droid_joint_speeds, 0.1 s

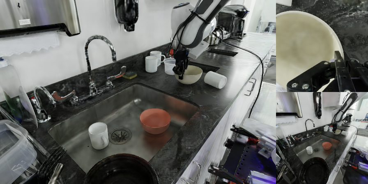R joints -11 11 -5 -132 -17 145 -2, 507 -175 204, -1 -20 -98, 1 98 -20, 5. Camera 152 577 571, 58 -65 -49, -76 -65 -3

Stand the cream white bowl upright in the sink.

[0.01, 0.00, -0.01, 0.00, 0.00, 0.01, 0.00, 1.00]
